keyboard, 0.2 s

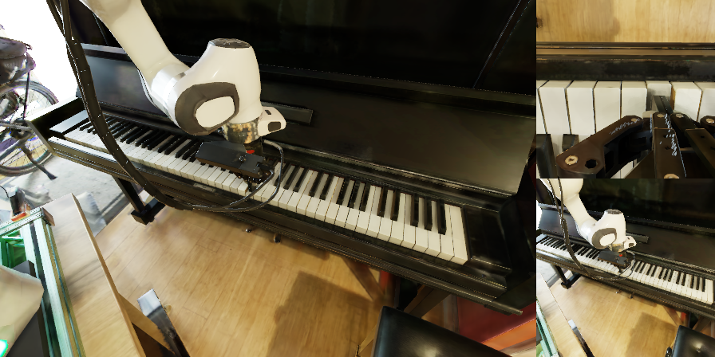R -67 471 445, 1 100 -1, -91 1 41, 0. Camera 476, -4 71 71, 100 5 0

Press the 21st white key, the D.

> r3 x1
